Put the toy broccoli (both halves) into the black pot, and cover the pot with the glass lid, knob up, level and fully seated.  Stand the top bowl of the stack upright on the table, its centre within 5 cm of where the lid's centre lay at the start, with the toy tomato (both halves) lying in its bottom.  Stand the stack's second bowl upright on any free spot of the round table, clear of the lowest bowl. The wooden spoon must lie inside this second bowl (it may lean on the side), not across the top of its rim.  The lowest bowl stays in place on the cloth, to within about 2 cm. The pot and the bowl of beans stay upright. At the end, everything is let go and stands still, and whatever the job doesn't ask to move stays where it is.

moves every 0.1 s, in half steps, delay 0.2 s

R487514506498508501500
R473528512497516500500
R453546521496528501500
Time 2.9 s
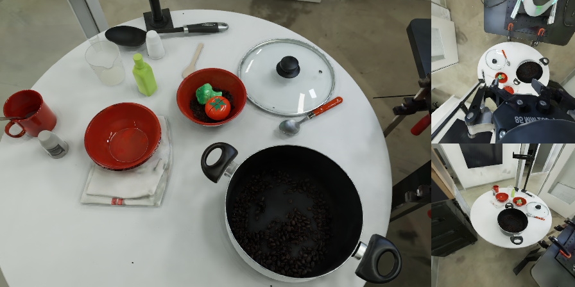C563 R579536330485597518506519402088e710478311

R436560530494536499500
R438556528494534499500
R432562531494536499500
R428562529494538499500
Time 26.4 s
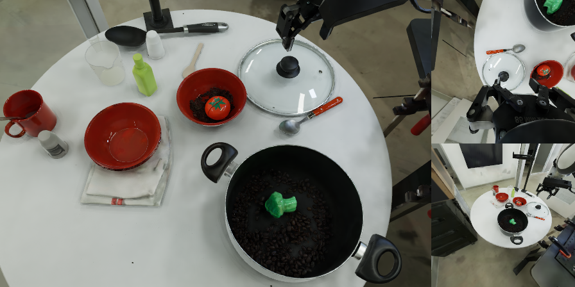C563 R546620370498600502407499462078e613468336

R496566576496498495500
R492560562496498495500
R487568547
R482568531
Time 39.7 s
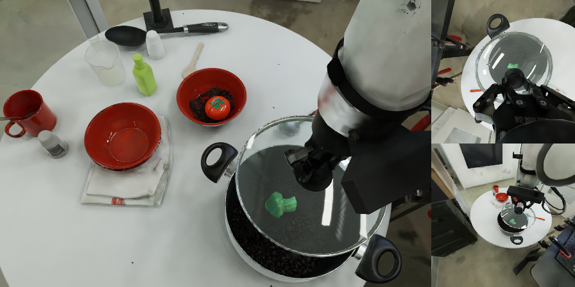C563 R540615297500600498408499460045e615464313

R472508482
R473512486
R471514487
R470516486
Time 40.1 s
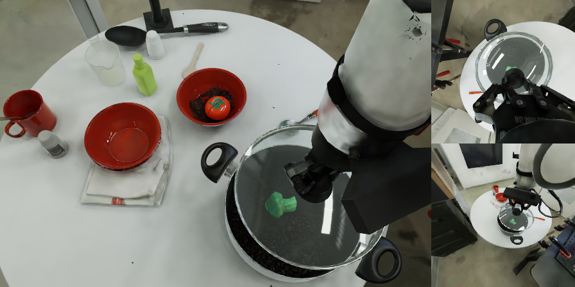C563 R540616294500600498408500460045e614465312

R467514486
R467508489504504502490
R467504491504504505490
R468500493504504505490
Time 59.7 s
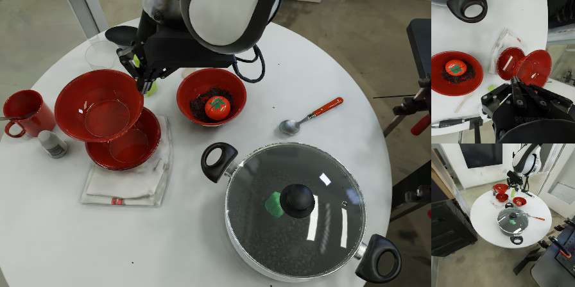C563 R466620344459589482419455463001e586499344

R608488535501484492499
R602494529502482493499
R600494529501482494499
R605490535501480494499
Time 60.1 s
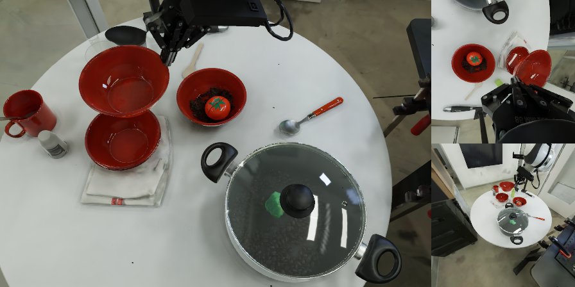C563 R479615354461590479422456456001e595490351

R591490531501484494499
R595488535501484494499
R598488536502482496499
R605490538502480496499
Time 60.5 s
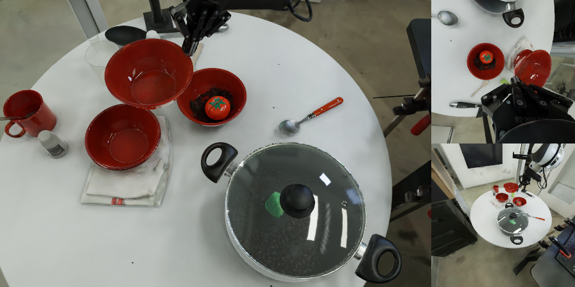C563 R488615360463590475426456449001e602488357

R591490528503484495499
R594490531502484493499
R597490531502482493499
R603490536501480494499
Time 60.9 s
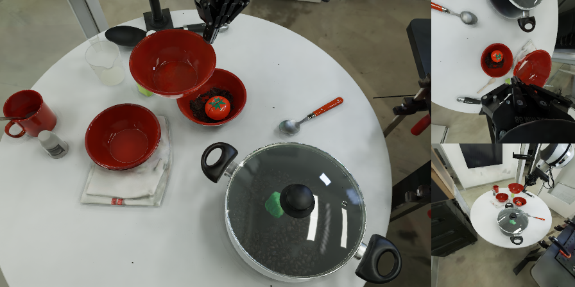C563 R498615368465590473431456443001e609486362

R590490529501486494499
R594492534501486494499
R595492533503484495499
R603492536503480495499
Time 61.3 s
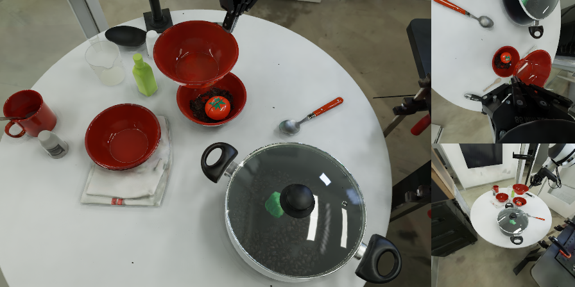C563 R508614375467590470436456438001e615484366

R589492525502484493499
R591492528502484493499
R594492531502482493499
R602494538502480493499
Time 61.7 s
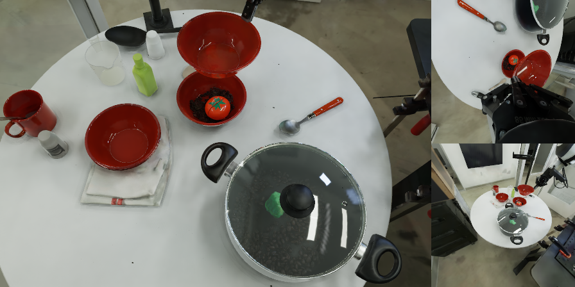C563 R517614382470590467441456432001e621482368

R588494528502484493499
R591494531502484493499
R594496531502482493499
R603496536502480493499
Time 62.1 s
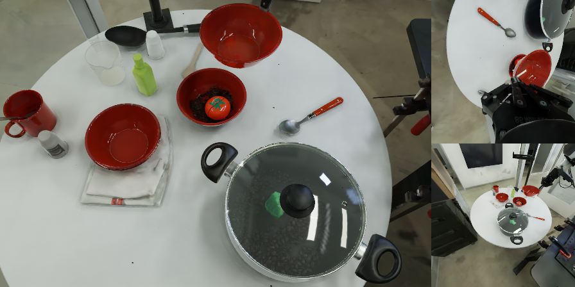C563 R527614389472589465447455428001e626481370

R588496528504484492499
R591506531504482492499
R592518532505480491499
R600528539505478491499
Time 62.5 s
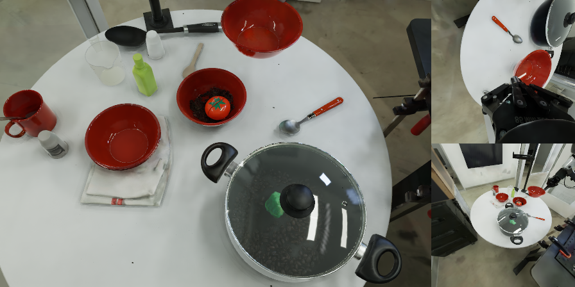C563 R536614395474589462453454424001e630480371

R585526530505484491499
R573546525504488492499
R559568518502488493499
R557590515501488492499
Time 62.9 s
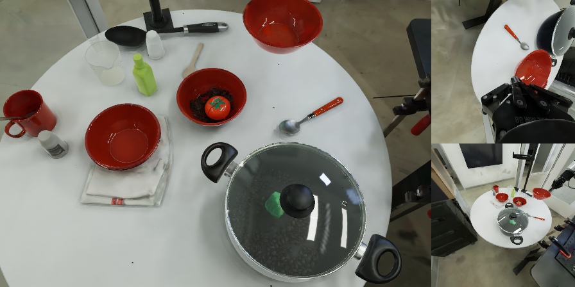C563 R546616401477590462459455420001e634481373

R544578513502490493499
R529586513503494495499
R515592511506496495499
R509596511506498495499
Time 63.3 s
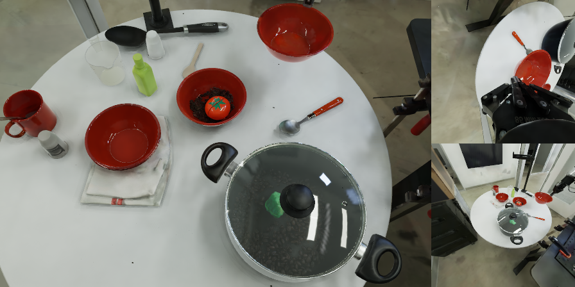C563 R553625402480589459463455419001e634485377

R506596508506498495499
R506588508506498495499
R508576509506498495499
R509562511506498495499
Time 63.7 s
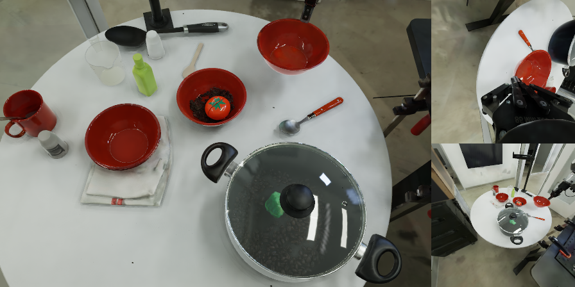C563 R553637402480589459463454419001e632492382

R509552511508498494499
R509542511508498494499
R509534511508498494499
R511532509508498494499
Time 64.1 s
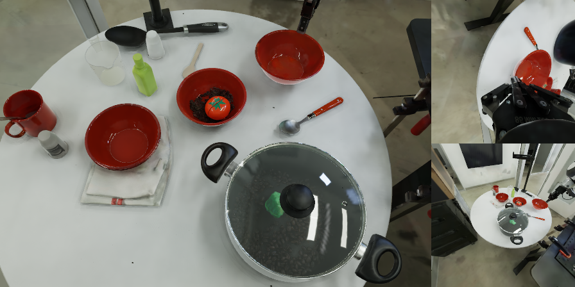C563 R553644402480589458463454419001e630498385

R512532508508498494499
R512530508508498494499
R514530507508498494499
R512530508508496494499
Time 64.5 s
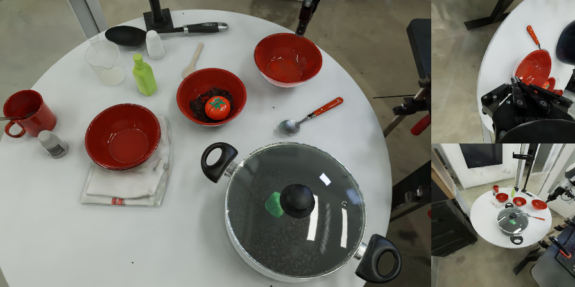C563 R553647403480589458463454419001e629500386

R514526507509496495499
R512520508509498495499
R514518507508498494499
R514514507506498495499
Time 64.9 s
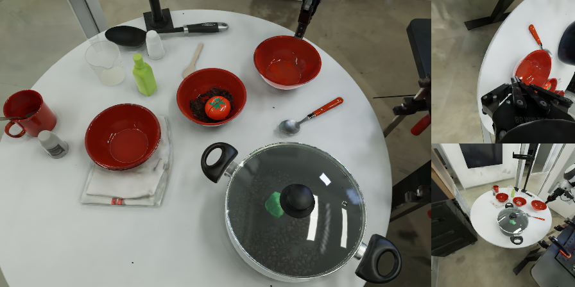C563 R553649403480589459463454419001e629502386

R514514507506498495499
R515514506506498495499
R512512505506498495499
R508508501505500496499
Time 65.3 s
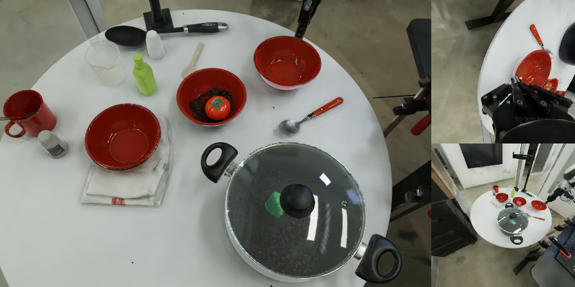C563 R553650403481589459463455419001e629502386

R504504499
hold
R503498497
R503498497
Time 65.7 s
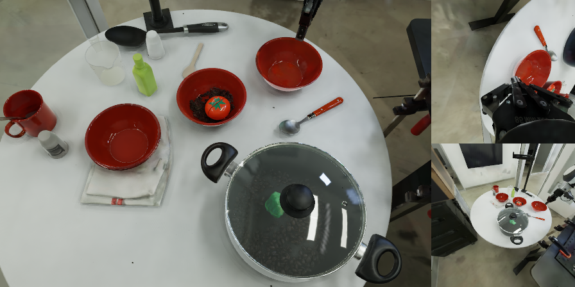C563 R554651404482590461464457417001e628503386

R503498497
R503498497500500500519
R503498497500500500519
R503498497500500500517
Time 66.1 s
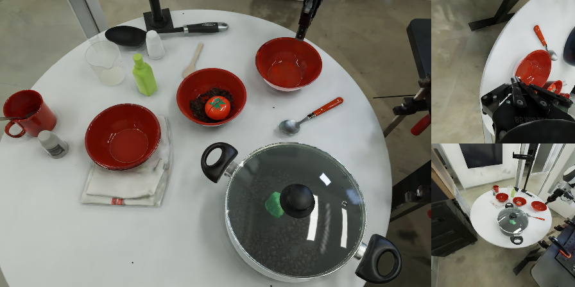C563 R554651404482590461463457418002e628503386

R503496497500500500508
R503496500
R503496500
R501494502
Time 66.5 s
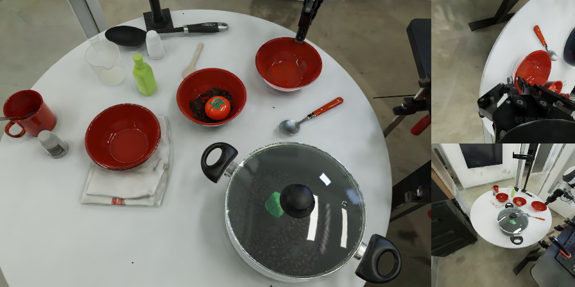C563 R554652403482591461463457418020e628503386

R501494502
R501496502
R503496500
hold
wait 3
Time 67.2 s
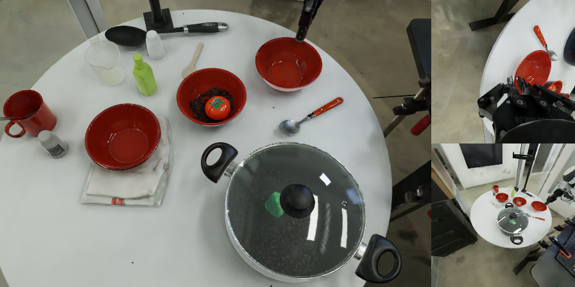C563 R554651404482591462463458417020e628502386

hold
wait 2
R501482507499500498540
R504464515499500498540
R504432520500502497540
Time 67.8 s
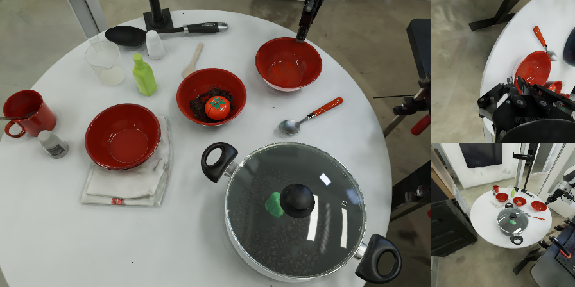C563 R555651404482591462463458417022e628502386

R503404519500504497540
R480410491502512493532
R458426459505518491523
R441448432505524488515
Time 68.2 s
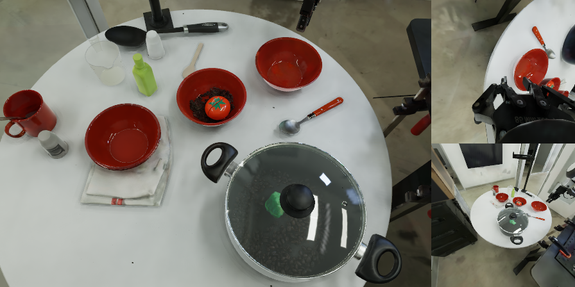C563 R554644408482592464461460417053e629497383

R429470418508526488506
R422482419509526489500
R426490427512528490500
R449494451509522492500
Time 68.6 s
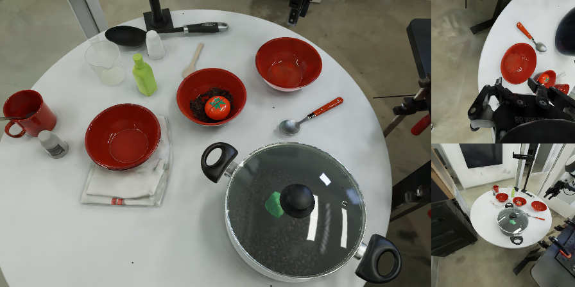C563 R546635400485594469451465420072e625489377

R451494457509522492500
R448492457509524492500
R438492450511528491500
R448494457509522492500
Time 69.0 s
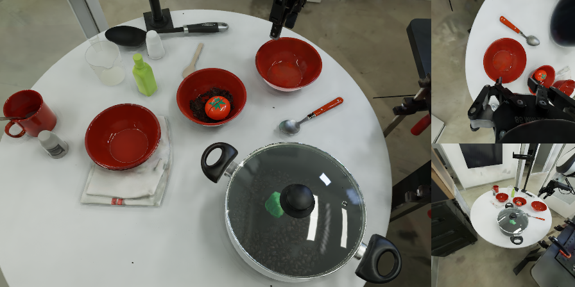C563 R538635390487596475442472424072e616487369

R443494451510522494500
R441492451512524493500
R434492446512526490500
R447494458509520492500
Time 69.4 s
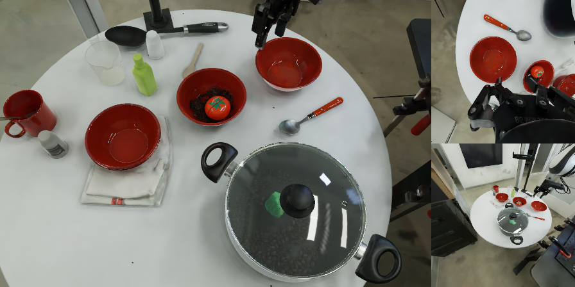C563 R530634382489597481433478429072e609485362

R440494456510520494500
R434496459512522493500
R427496454514524491500
R438498463509518492500
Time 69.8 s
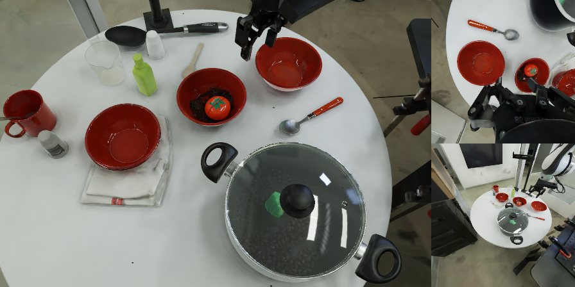C563 R522632374491599486425484436072e602484353

R436500457511518491500
R436504457511520488500
R433506454511522485500
R441510461508516488500
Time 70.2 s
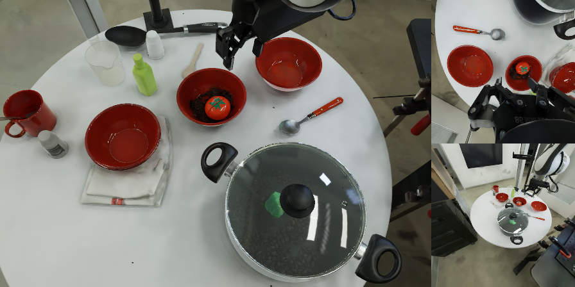C563 R514631366492599493418490444072e597484344

R446526467507512489500
R455542480507510489500
R461550488505510491500
R464552491505508491500
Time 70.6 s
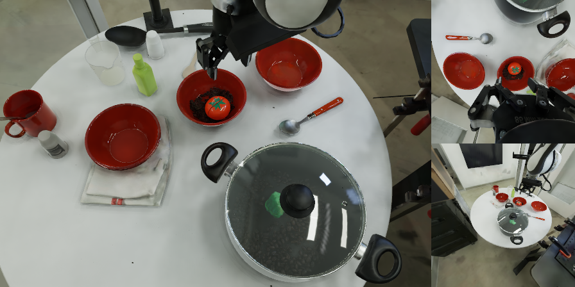C563 R507629359495600497413495451072e593485337

R470544492504506492500
R475540495504504492500
R479538500502502493500
R483536501502500493500
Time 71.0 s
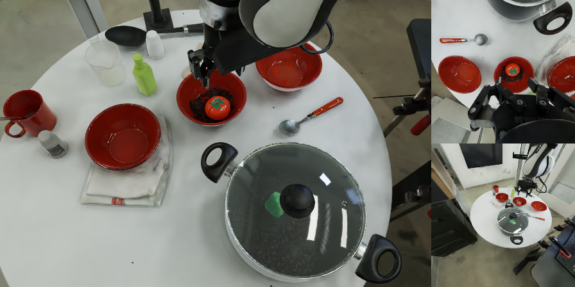C563 R504634357497600499411497455072e589489335

R486538502502500493500
R486538502
R484538500
R484532500
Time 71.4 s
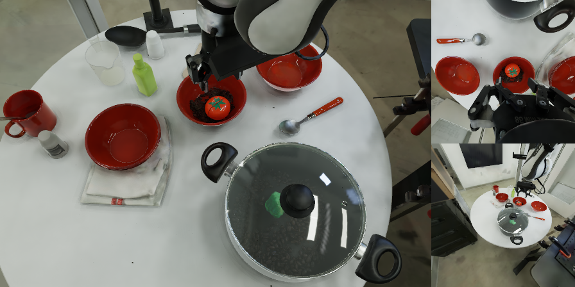C563 R504636357498600499411498455072e587492335

R484526500
R486522499
R486518499
R487516500
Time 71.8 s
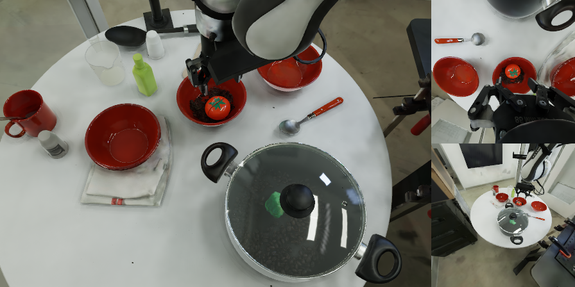C563 R503639357499600499410499456072e586494335

R490510501
R493506501
hold
hold
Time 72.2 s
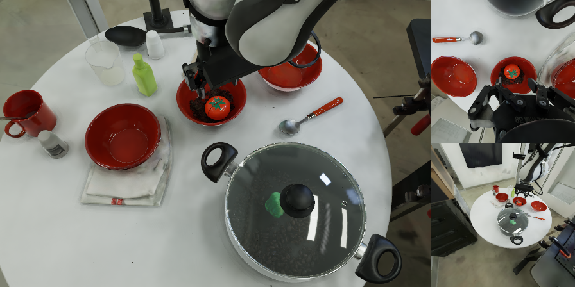C563 R502641356500600500411500455072e584496334

R503496500
R504496499
R504496499
R504496499
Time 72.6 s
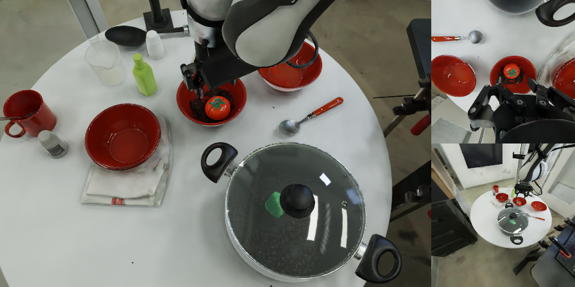C563 R501641357501600500411501455072e584497334

R504496499
R504496499
R504496499
R504496499
R504496499
R504496499
R504496499
R504496499
R504496499
R504498499
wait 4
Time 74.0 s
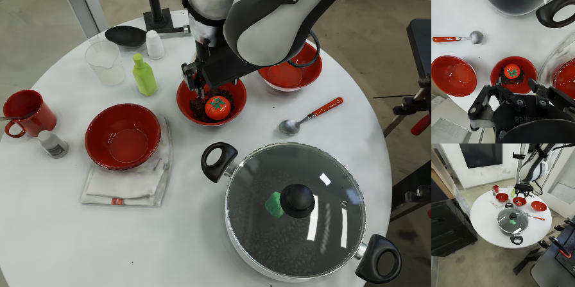C563 R502641356501600500411501455072e584496334

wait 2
R497520500
R497538500
R496562498
R493578501
R486582502
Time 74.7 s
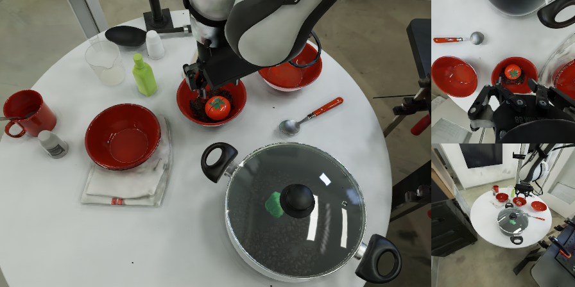C563 R503642356502600500411502455072e584497334

R478578505
R471568506501500507500
R470558507501500507500
R470546507501500507500
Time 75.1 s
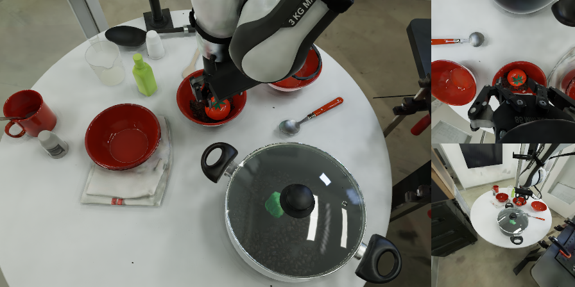C563 R505650356503600500411503455072e582501335

R471540506501500507500
R471538506501500507500
R473538505
R475536505
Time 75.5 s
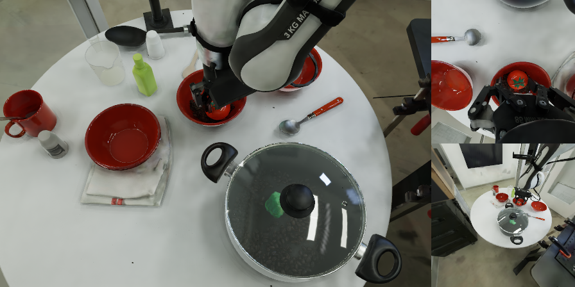C563 R505655356503600500411502455072e580505335

R475538505
R475538505
R475534505
R475530505
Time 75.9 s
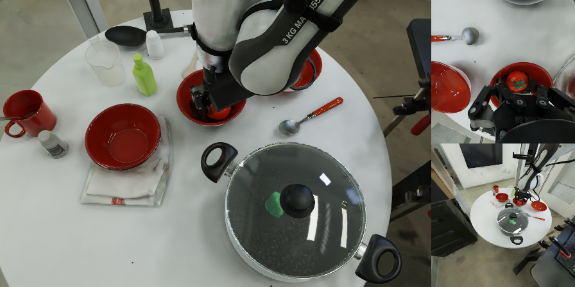C563 R505657356502600500411502455072e579506335

R475526505
R475522505
R480520504
R486516502
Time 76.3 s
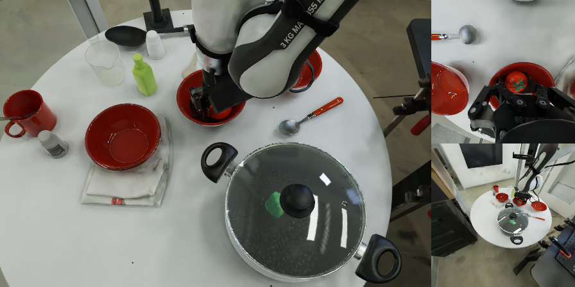C563 R504659356502600500411501455072e579508335

R493508501
R496502498
R499496498
R500494497
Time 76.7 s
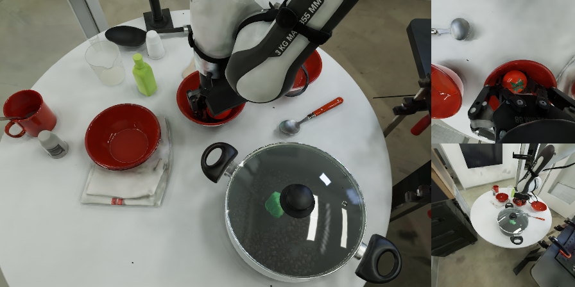C563 R502661357500600500411500455072e578511336

R503494497
R503496497
R505496496
R505496496
R505496496
R504496499
R504496499
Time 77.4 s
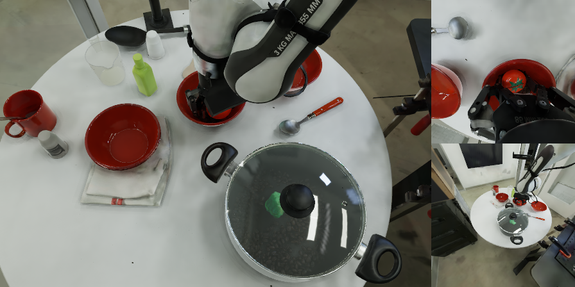C563 R501661357499600500411500455072e578512336

R504496499
R504496499
R504496499
R504496499
R504496499
R504496499
R504498499
R504498499
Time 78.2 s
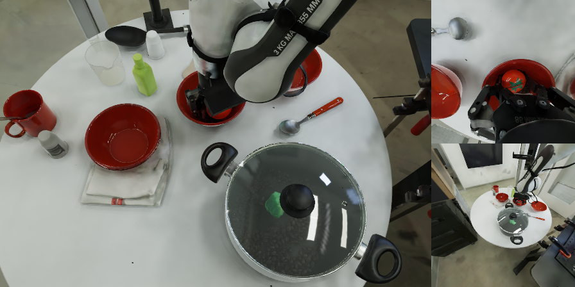C563 R501661357499600500411499455072e578511336

R504498499
hold
hold
hold
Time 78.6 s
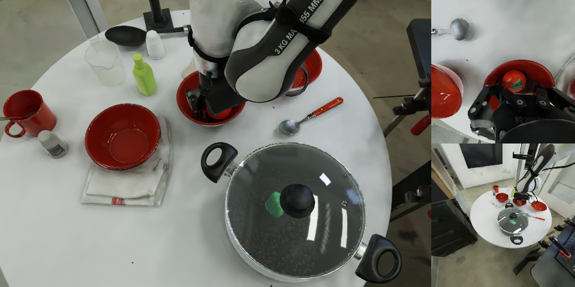C563 R501661356500600500411500455072e578511336

hold
hold
R500502500499500498460
R500502500499500498460
R500502500499500498460
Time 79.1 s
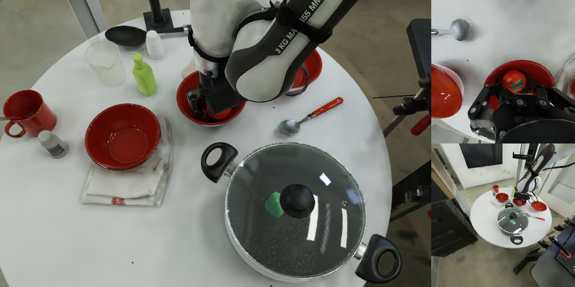C563 R502661356500600500411500455070e578511336

R498500501500500500460
R498502501500500500460
R498502501500500500460
R498502501500500500460
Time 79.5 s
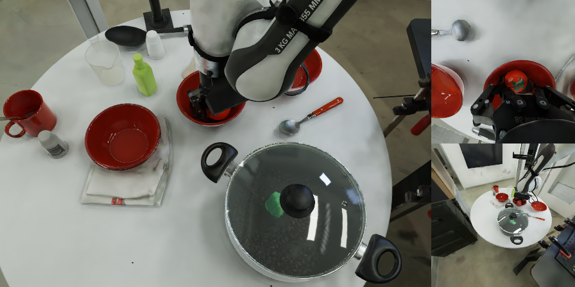C563 R502661356500600500411500455057e578511336

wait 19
R499482498
R499462498
R500426500
R503394497
R526366509500508497490
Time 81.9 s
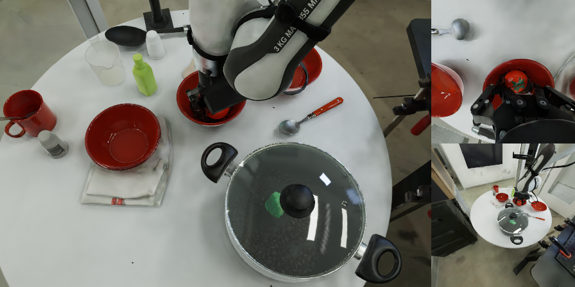C563 R501660357500600500411500455057e578510336

R555352519500518497490
R585382533500530497490
R608418542500538497490
R611452540500540497490
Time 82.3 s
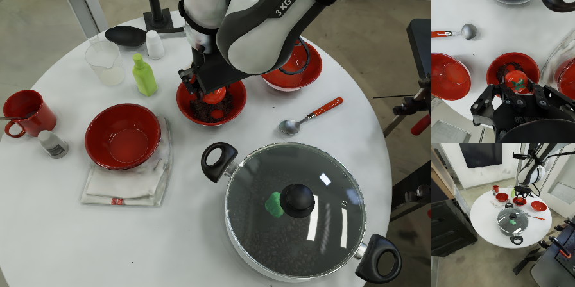C563 R500645359499600500409499458057e582501335

R611474540502542499490
R606482539501544502490
R593482537503542503490
R590482539504542505490
